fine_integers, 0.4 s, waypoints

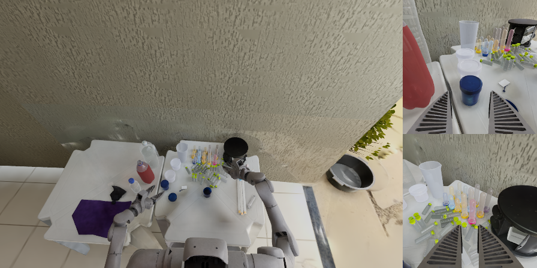R 620 -123 162, 63 48 -61, 61 -80 1, 31. L 459 333 87, 78 -37 -50, -42 -91 0, 76. Camera -72 -3 1317, 64 4 -76, 4 -100 -2
61963,-12298,16169,-24559,-8335,-12140,3136,45949,33273,8722,24886,-5558,14359,7550

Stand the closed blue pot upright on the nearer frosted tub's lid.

69965,-8393,13681,-24001,-9831,-11189,3346,45946,33241,8704,24887,-5574,14369,7684
